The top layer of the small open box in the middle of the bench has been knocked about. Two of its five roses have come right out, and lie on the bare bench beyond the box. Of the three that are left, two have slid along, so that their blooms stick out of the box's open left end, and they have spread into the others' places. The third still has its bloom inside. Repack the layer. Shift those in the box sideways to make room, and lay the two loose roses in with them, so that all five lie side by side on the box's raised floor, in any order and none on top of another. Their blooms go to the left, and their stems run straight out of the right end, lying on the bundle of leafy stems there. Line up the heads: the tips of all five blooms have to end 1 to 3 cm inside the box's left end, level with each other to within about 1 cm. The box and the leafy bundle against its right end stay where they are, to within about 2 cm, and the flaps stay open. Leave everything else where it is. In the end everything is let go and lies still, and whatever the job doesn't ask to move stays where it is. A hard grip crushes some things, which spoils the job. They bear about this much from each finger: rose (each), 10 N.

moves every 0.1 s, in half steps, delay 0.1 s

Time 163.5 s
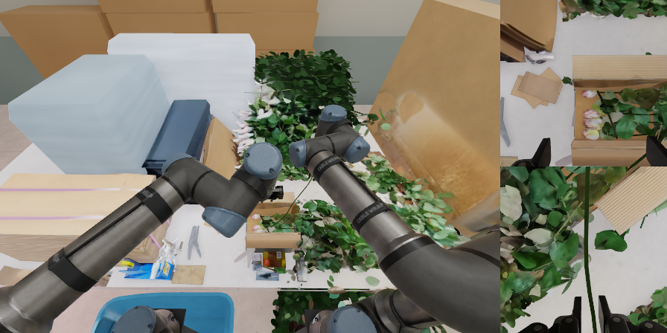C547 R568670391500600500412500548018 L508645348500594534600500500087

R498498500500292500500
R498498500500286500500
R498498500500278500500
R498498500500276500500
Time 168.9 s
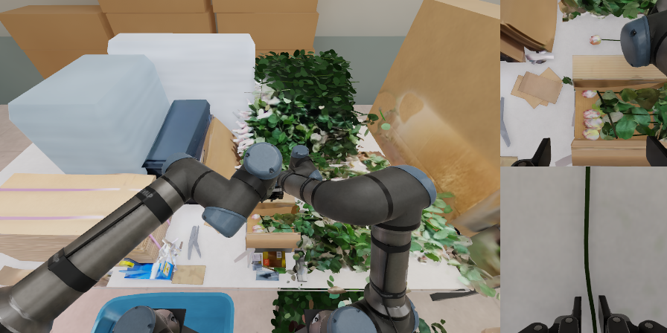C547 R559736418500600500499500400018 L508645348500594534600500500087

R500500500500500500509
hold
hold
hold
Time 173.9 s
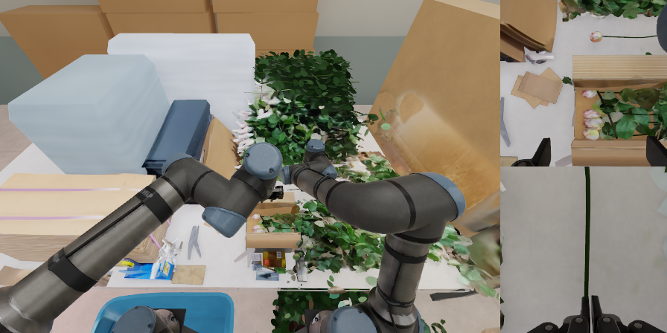C547 R573722415500600499499499400005 L508645348500594534600500500087

R483334435
R482334427
R482336421
R482340413
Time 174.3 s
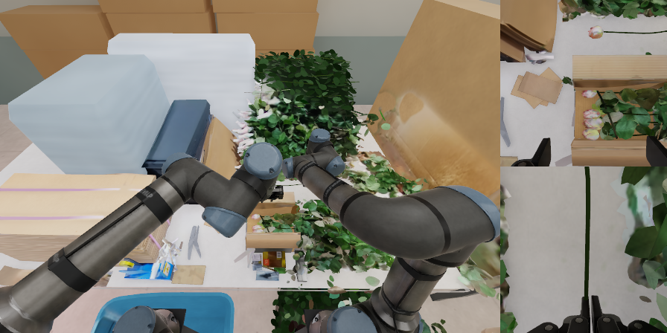C547 R571702407500600499499499400005 L508645348500594534600500500087

R483346405
R483354395
R484360385
R486374373
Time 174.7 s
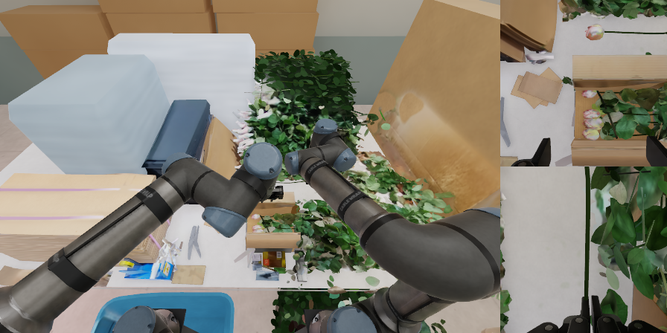C547 R569684396500600500499500400005 L508645348500594534600500500087

R487384362
R489394356
R491400354
R492414370
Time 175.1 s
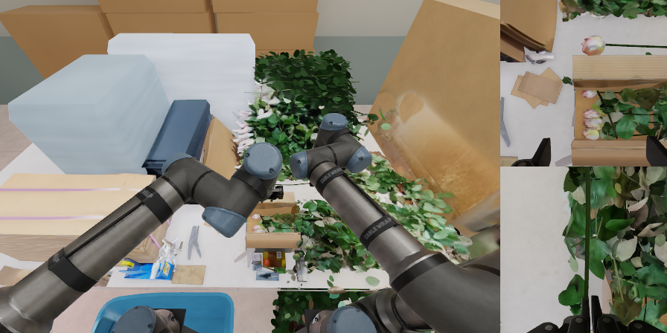C547 R567670380500600500499500400005 L508645348500594534600500500087

R494428386
R496450420
R497470448
R499484470
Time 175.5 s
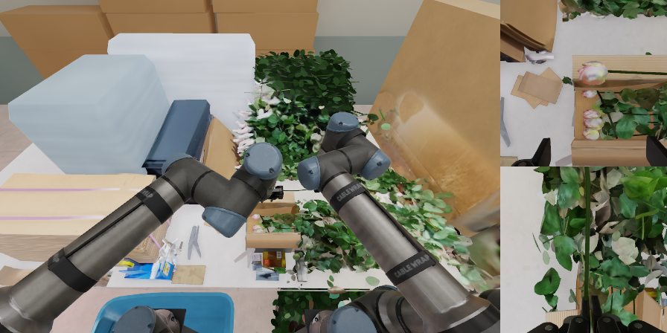C547 R567662367500600500499500400005 L508645348500594534600500500087

R499494484
R500498492
hold
hold
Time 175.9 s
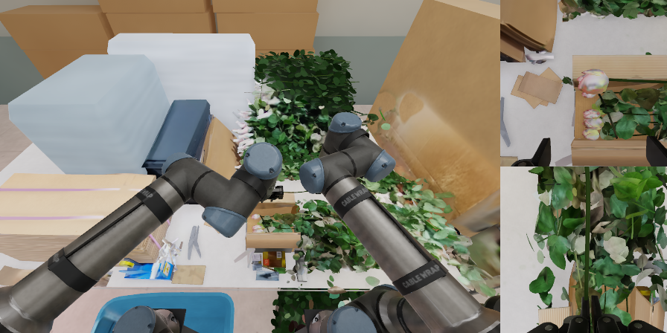C547 R567661366500600500499500400005 L508645348500594534600500500087

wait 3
R498514504
R496548508
R493600514
R493654512
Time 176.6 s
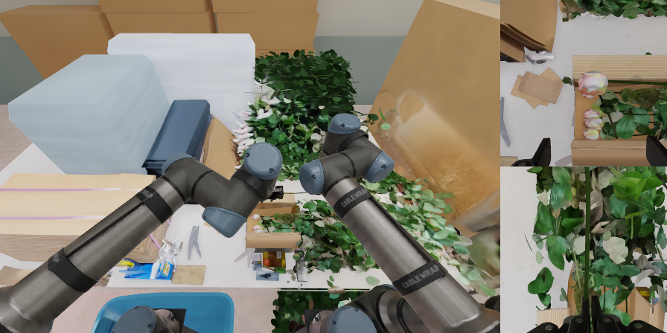C547 R566664366500600500500500400005 L508645348500594534600500500087

R494698506
R500722492
R505724478
R510704469
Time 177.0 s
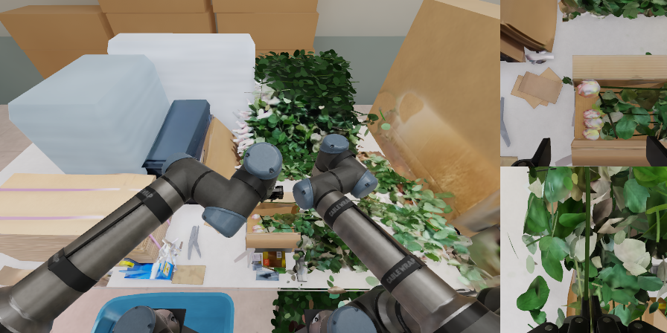C547 R566687366500600500500500400005 L508645348500594534600500500087

R510660467
R509606476
R505562484
R504532492
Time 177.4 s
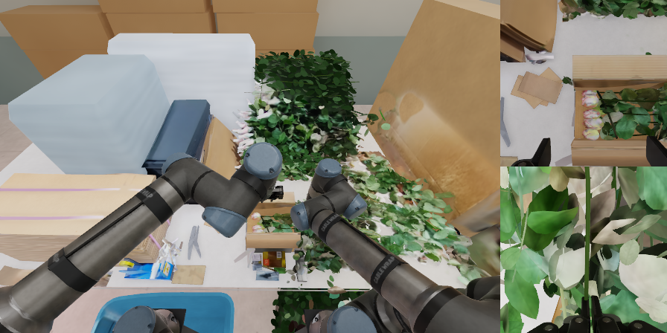C547 R567705363500600500500500400005 L508645348500594534600500500087

R502516496
R500508500
hold
hold
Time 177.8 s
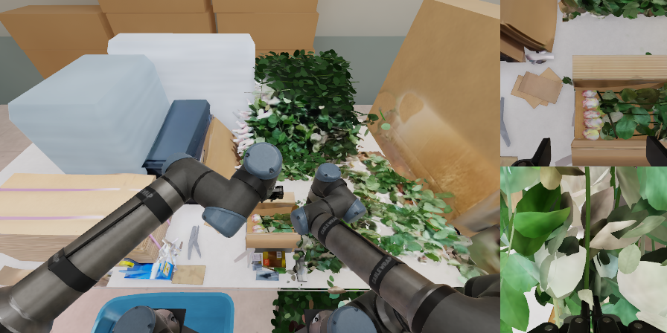C547 R567707362500600500500500400005 L508645348500594534600500500087

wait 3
R500496500
hold
R500496500
R500496502
R498496502
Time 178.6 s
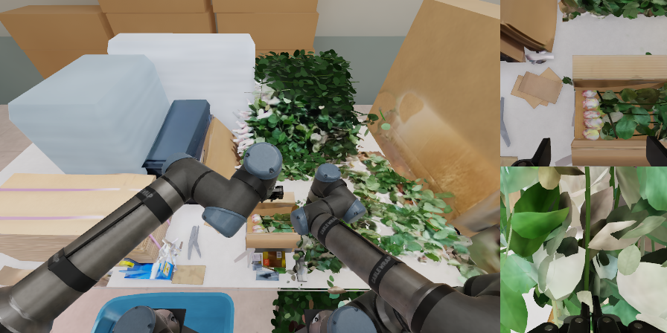C547 R567708362500600499499499400005 L508645348500594534600500500087

R498496502
hold
hold
hold
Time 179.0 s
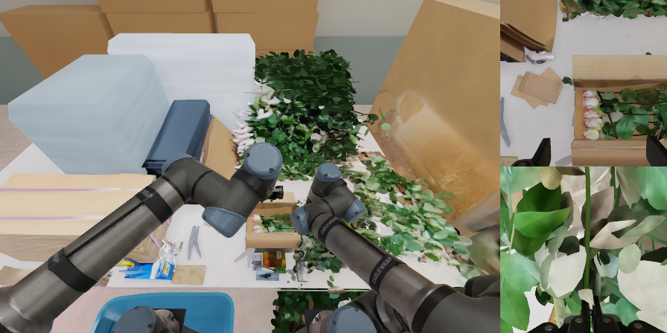C547 R567707362500600500499500400005 L508645348500594534600500500087

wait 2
R500518500
R502544500
R502560500
R504556496
R504542496
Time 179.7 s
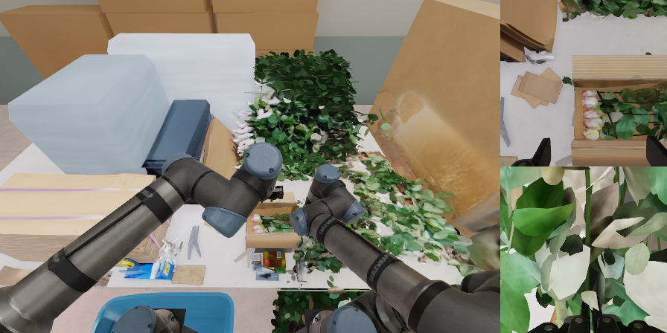C547 R567711363500600500500500400005 L508645348500594534600500500087

R504526496
R504516496
R504512496
R504508496
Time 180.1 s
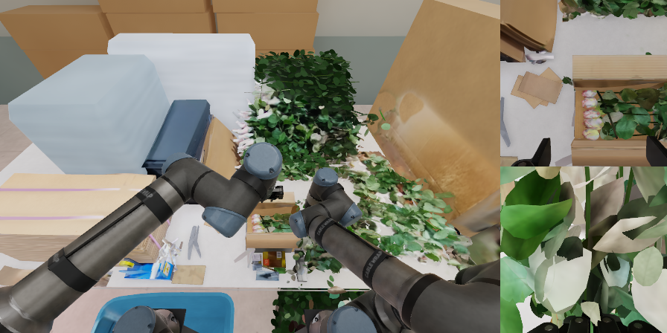C547 R567714363500600500500500400005 L508645348500594534600500500087

R502504496
hold
hold
hold
